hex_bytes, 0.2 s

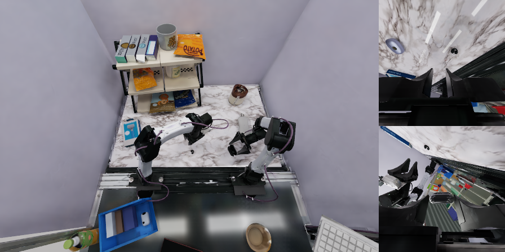R 265 841 325, -85 45 -26, 49 51 -71, 69. L -1 856 380, 0 99 14, 57 12 -82, 31. Camera 964, 0 87 49, 100 0 0

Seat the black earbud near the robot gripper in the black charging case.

80B7E779596382C939BC680984483F7E77C3862B40
